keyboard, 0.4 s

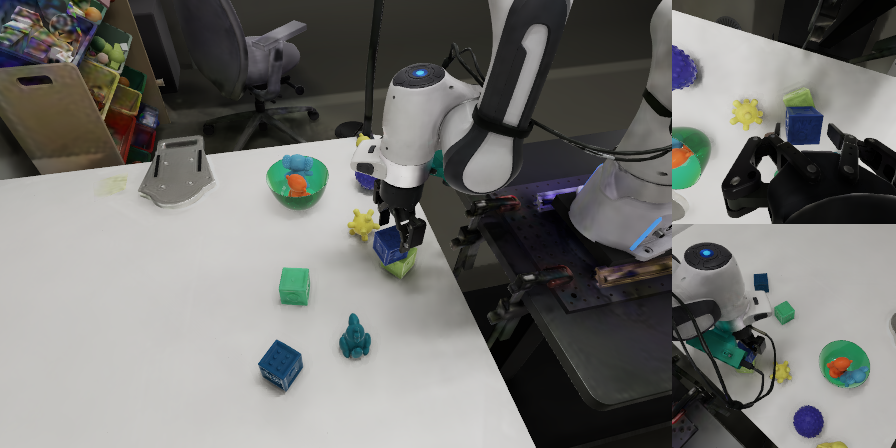R 114 618 531, 0 100 0, 42 0 -91, 77. Camera 726, 0 74 67, 100 0 0

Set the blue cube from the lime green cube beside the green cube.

> f11 s1
